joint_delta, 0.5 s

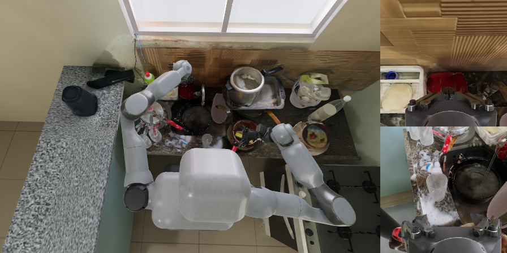R joints 52 -11 -86 122 40 -31 -64, 334 -233 167, 16 59 -79, 97 -26 0, 88. L joints 138 80 -88 -52 -161 42 -46, 721 62 155, 38 -2 -92, -1 -100 1, 0. Camera 13 9 1197, 35 1 -94, 3 -100 -1

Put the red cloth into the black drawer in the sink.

R500500500500500500500501 L526506510507521483521541
